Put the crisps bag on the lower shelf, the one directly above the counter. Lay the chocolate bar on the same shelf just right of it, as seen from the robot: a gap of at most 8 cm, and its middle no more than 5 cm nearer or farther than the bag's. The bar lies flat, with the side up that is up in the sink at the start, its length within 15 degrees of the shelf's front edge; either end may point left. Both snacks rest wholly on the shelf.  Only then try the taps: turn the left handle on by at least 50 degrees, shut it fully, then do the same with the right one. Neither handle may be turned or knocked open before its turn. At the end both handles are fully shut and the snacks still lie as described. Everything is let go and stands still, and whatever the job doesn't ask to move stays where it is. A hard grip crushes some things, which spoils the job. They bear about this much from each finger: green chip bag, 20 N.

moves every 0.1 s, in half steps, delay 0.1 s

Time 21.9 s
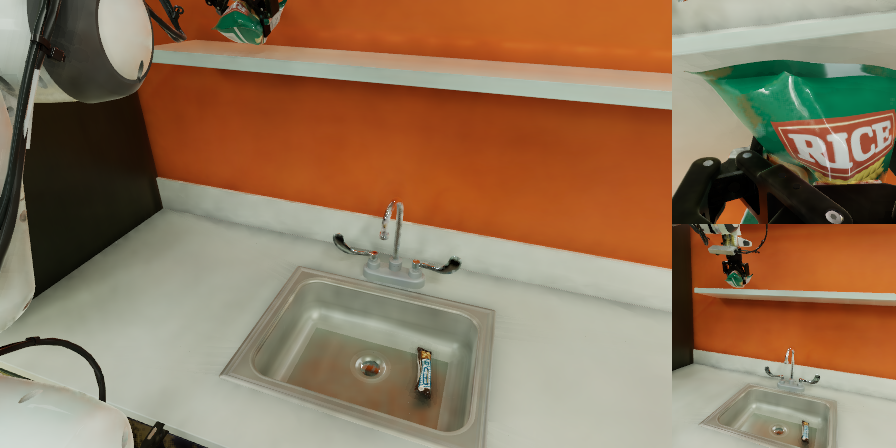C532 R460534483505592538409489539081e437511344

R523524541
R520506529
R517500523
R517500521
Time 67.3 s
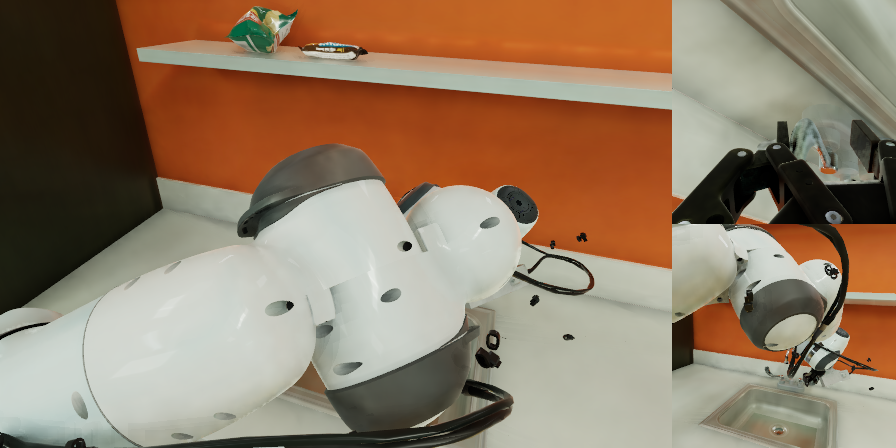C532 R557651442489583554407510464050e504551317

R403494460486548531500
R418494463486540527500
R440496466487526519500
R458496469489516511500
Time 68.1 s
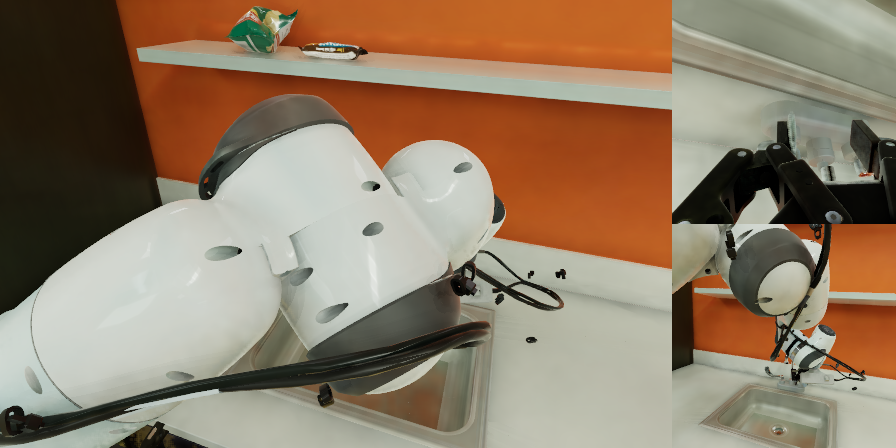C532 R545651439488584553401493488050e500542317

R479496477494504504500
R483496483
R489496489
R494498494
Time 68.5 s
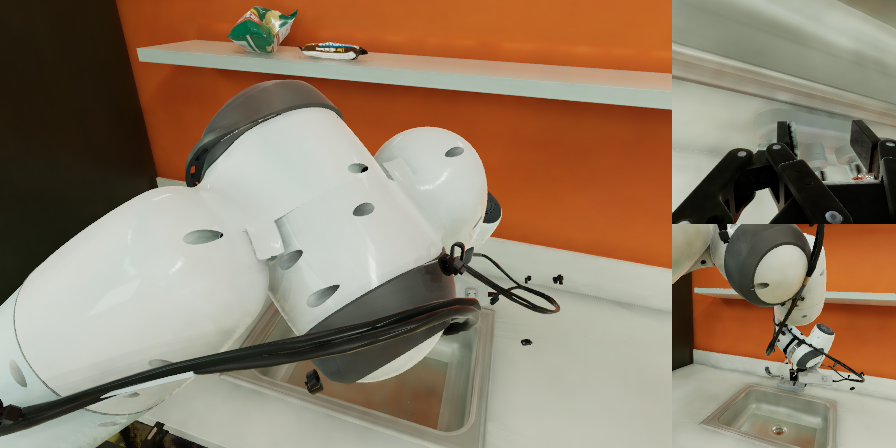C532 R542651437488585551401491491050e498539316

hold
hold
hold
R502500504
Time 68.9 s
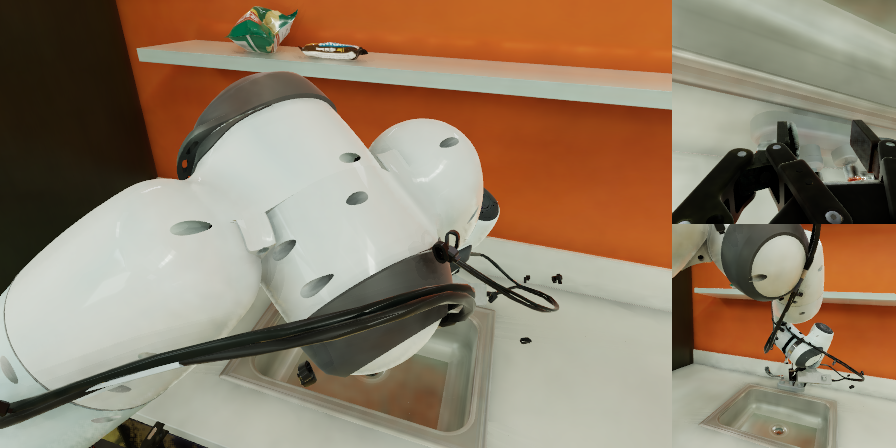C532 R542650436488585551401491491050e497538316

R502500504
R502500504
R502500504
R500500504
R500500506
R500500506
R500500506
R500500506
R502502504
R518502503502488494500
R534502502503476486500
R556502502505462478500
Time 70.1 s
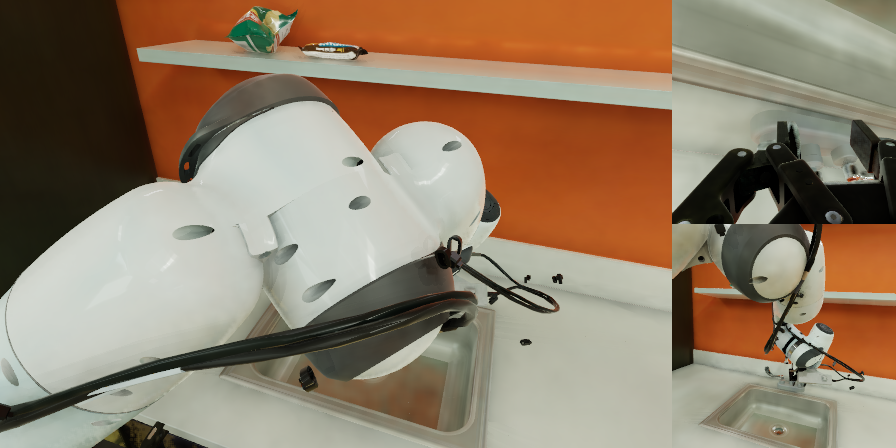C532 R543650436488585551401492489050e498539316

R572502501506452472500
R581504509506448468500
R581506519508446467500
R578508531508444465500
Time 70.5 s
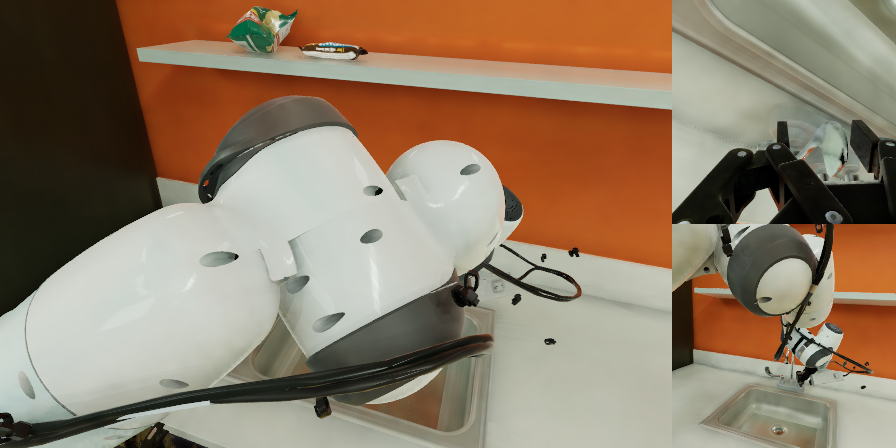C532 R551650436488585551406506467050e501543315

R573508544508444465500
R570508554508444465500
R564510562506446466500
R554510567504454470500
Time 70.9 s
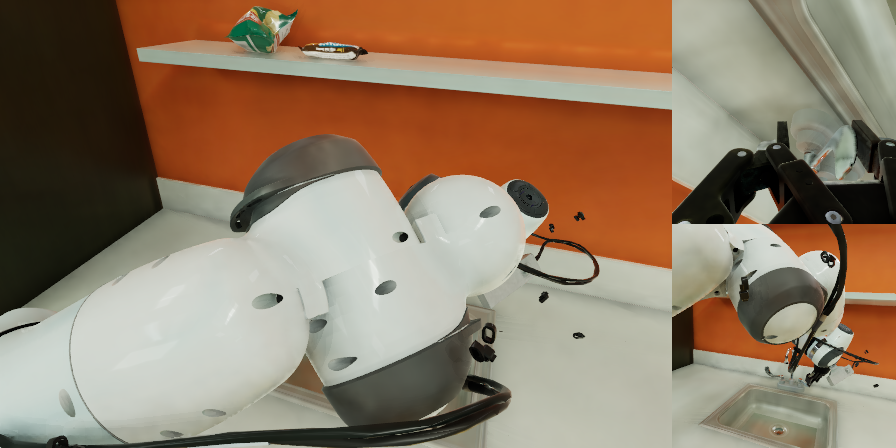C532 R560649439487584552421522443050e504551317

R548510567504464474500
R538510560501478482500
R531510550499486488500
R524510539498492492500
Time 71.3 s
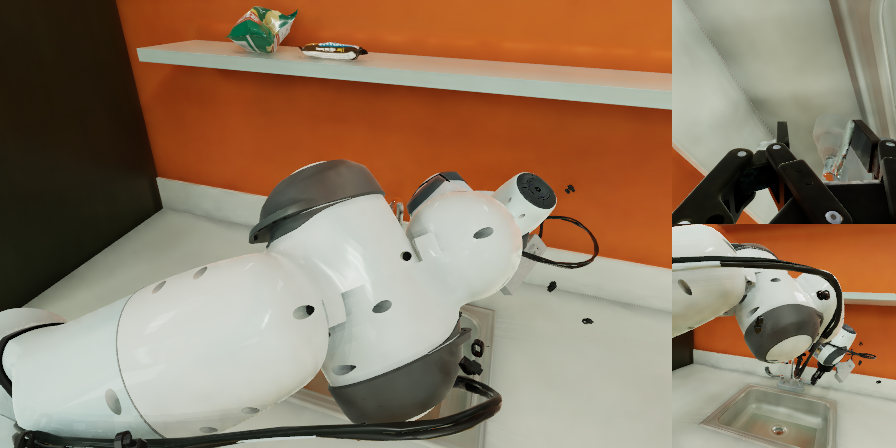C532 R565650447486584552434532432051e505559322

R522508529498496494500
R517508521498498494500
R513508515496498494500
R511508511496498494500
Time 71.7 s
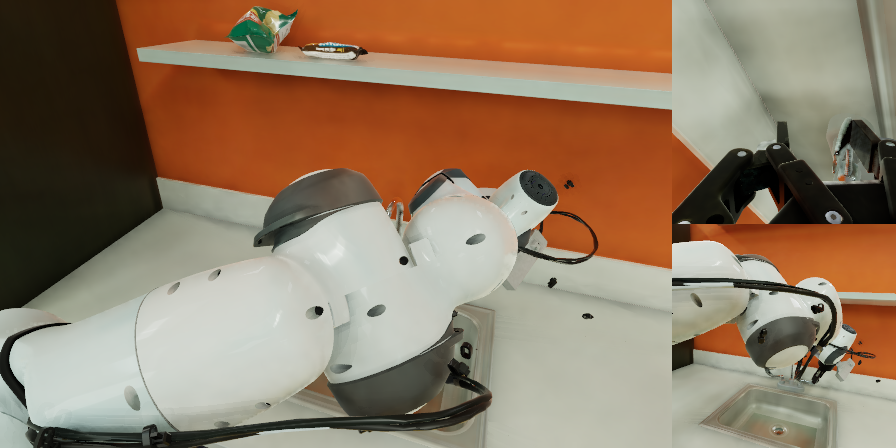C532 R567650450486584553436533431051e505562326

R509508509496498494500
R508508507496498494500
R508508507496498494500
R508508507496498494500
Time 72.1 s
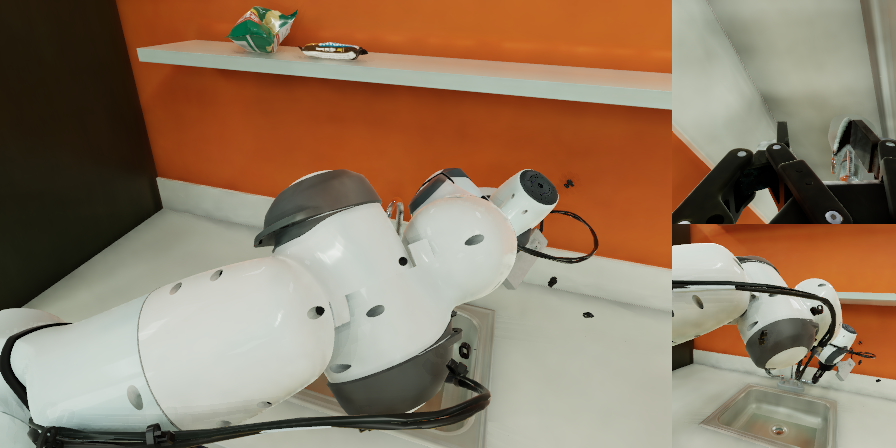C532 R567650451486584552436533430051e505562327

R506508506
R504506502
R504504500
R504502500
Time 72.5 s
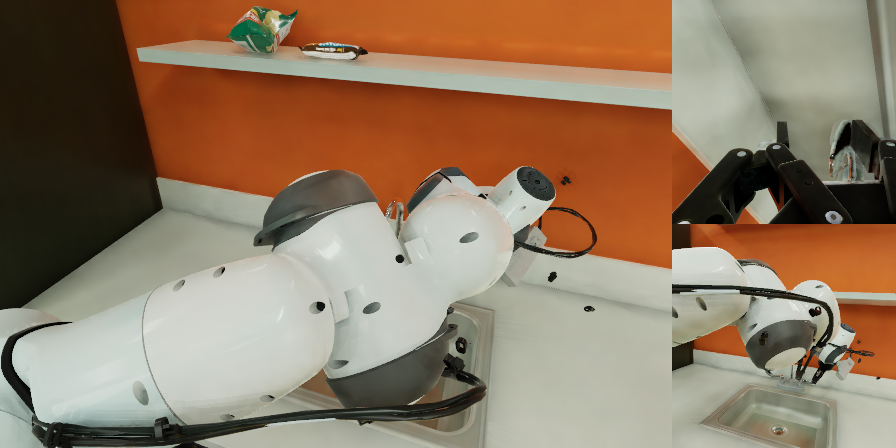C532 R568650451487585551438533429051e504563328

hold
hold
hold
hold
R505478488502502500537
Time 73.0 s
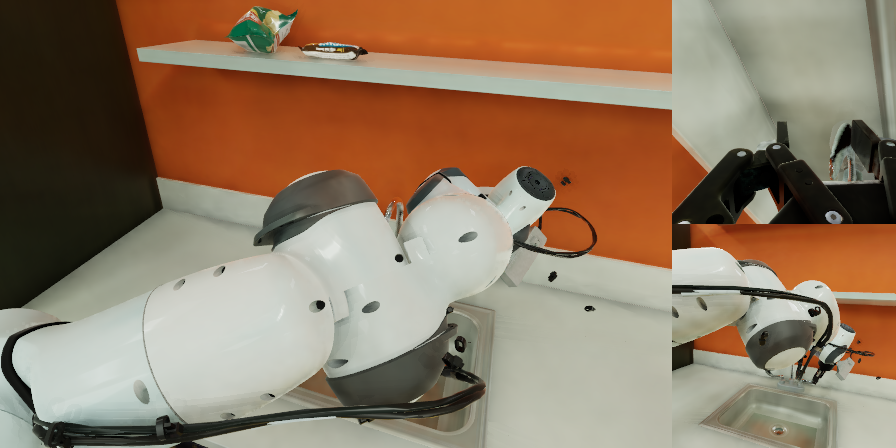C532 R568651451487585551438533429051e504563328

R506456474502502500537
R511424453500502500535
R508398433500502502526
R499384420498500504518
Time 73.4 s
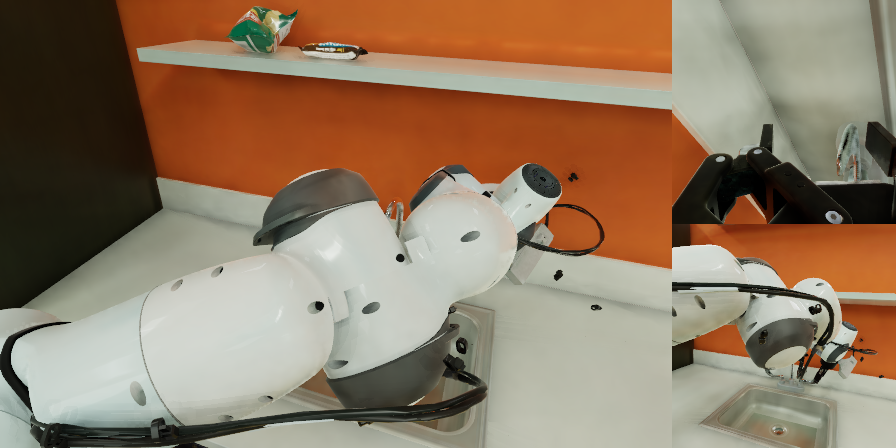C532 R572646450490585552437535431075e504561326

R484382409496496506509
R471402416495496508500
R461422426495494508500
R455454447495494508500
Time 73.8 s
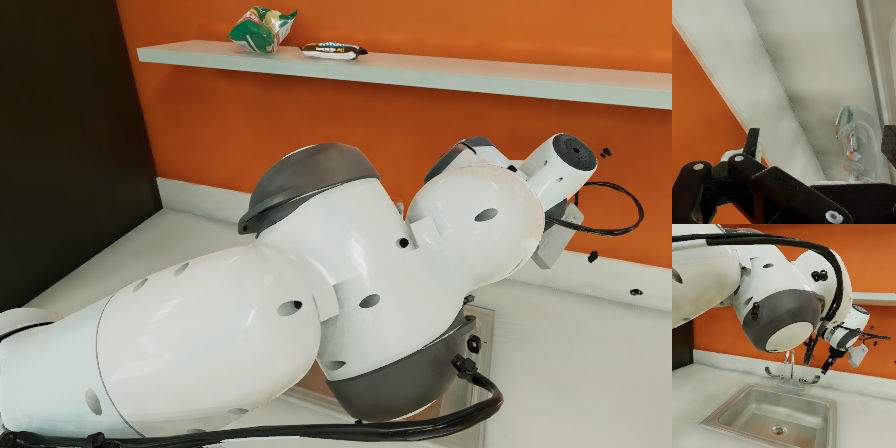C532 R577631441492584553436537432088e504553320

R454478463495494508500
R454492473497494508500
R456496477497494508500
R460494476496494506500
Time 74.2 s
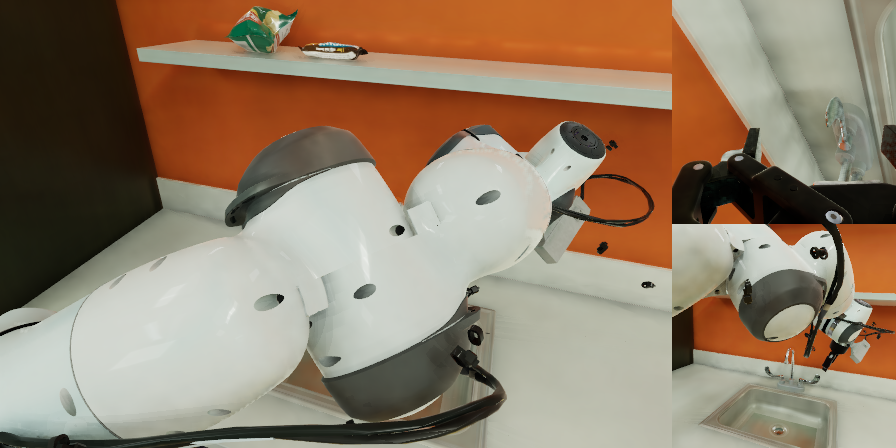C532 R576627439492585552436536432088e503549317

R462492476498494506500
R466492476498494506500
R469496482496494504500
R473502490496494502500
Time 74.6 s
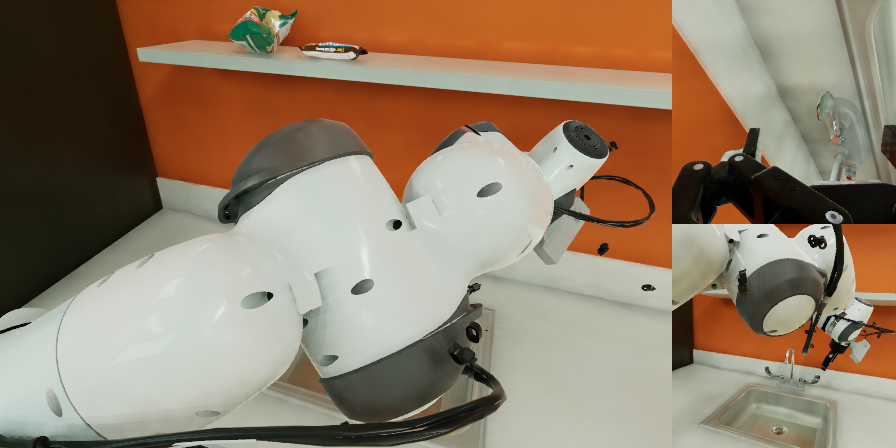C532 R574625436489585552436534431088e502546315

R482506499
R488506507
R498506506
R504502506
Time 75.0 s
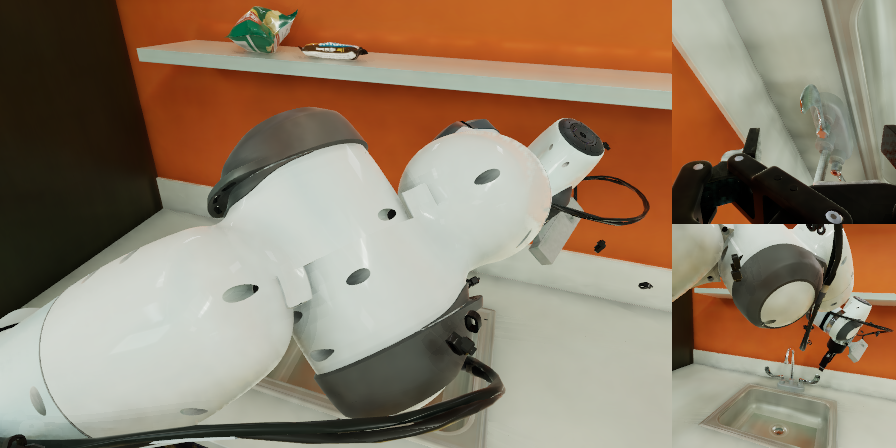C532 R571626435487586550437532429088e502545314

R508500505
R508500505
R508500505
R508500505
R508500505
R508500505
R506500506
R504502506
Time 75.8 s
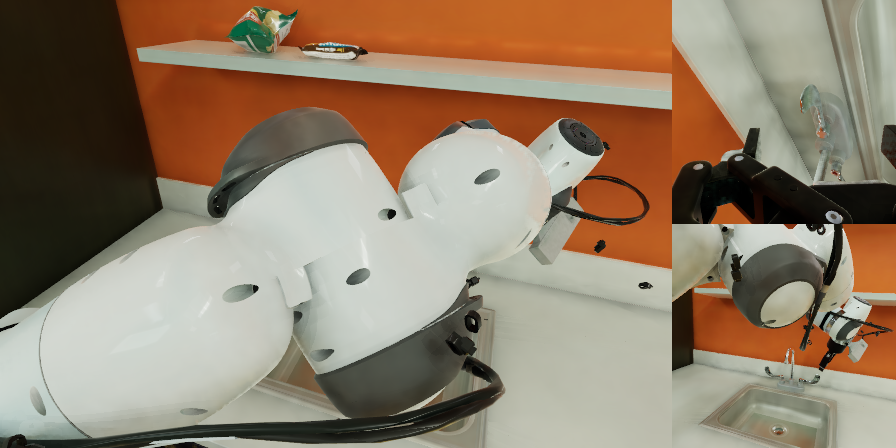C532 R571626435488586550437533429088e502545314

R502504506
R502504506
R502504506
R502504504
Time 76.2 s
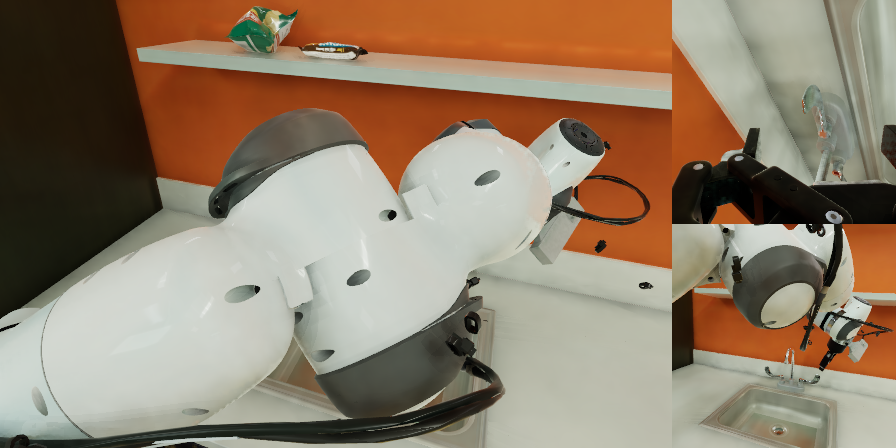C532 R571626435488585551437533429088e502545314

hold
hold
hold
hold
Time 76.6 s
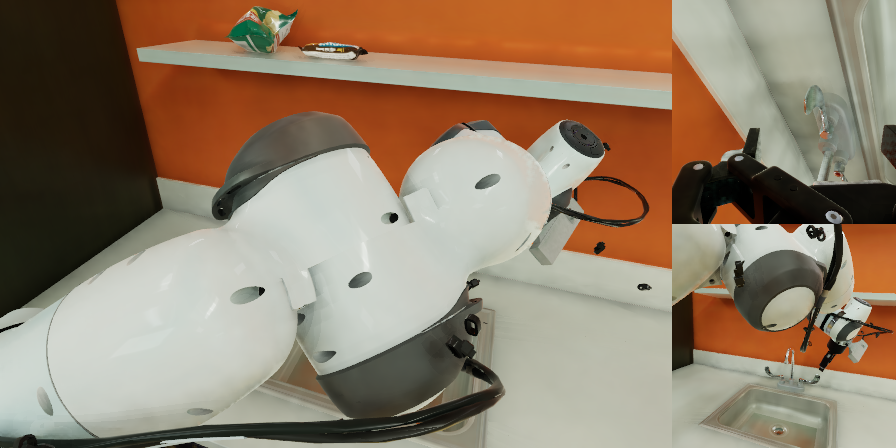C532 R572626436487585551437533429088e502546315

hold
hold
hold
hold
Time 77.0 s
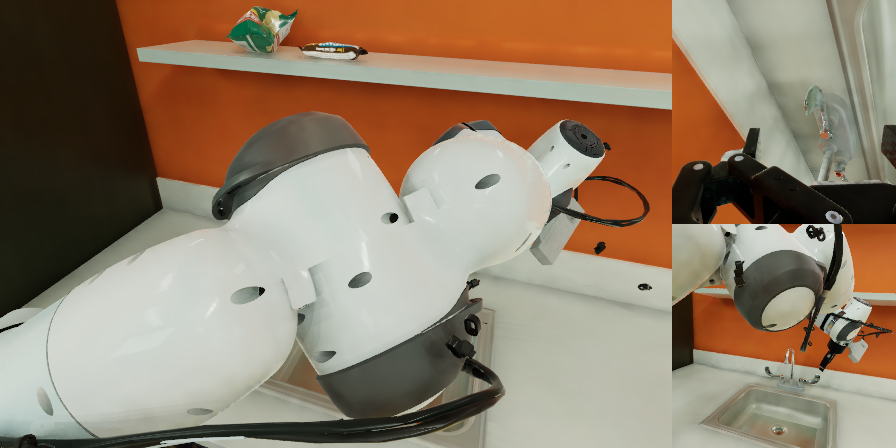C532 R572626436488585551437533430088e502546315

hold
hold
hold
hold
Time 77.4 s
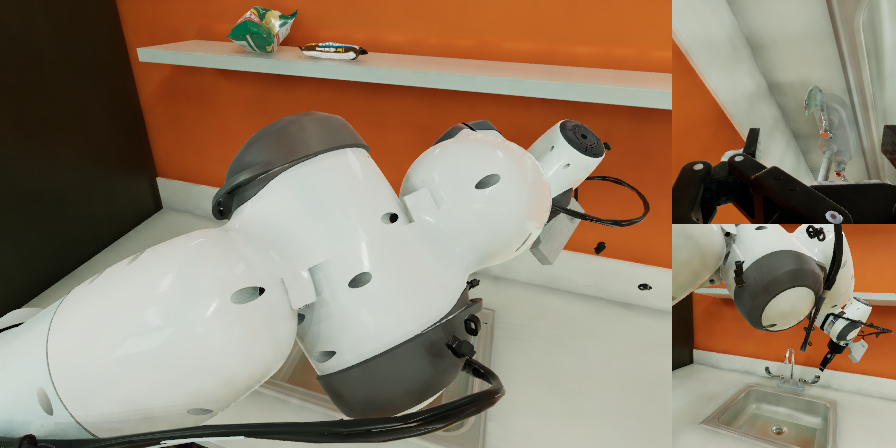C532 R572626436488585551437533430088e502546315

hold
hold
hold
hold
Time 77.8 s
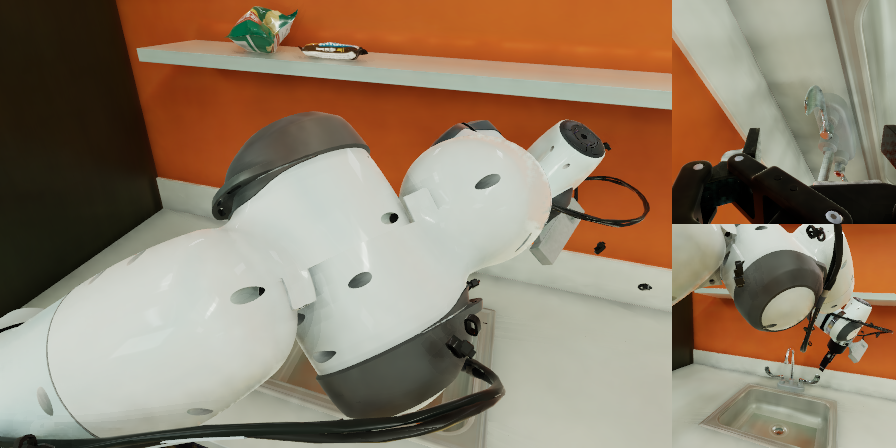C532 R572626436488585551437533430088e502546315

done
